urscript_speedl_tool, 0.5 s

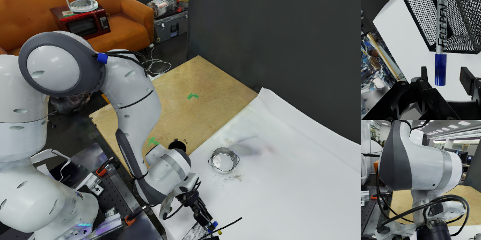R 110 758 73, 62 50 -61, 1 76 64, 49. Camera 848, 0 82 58, 100 0 0

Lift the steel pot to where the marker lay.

speedl(in_tool([-0.100, 0.035, -0.128, -0.13, 0.13, 0.36]), a=5)
rq_move(112)
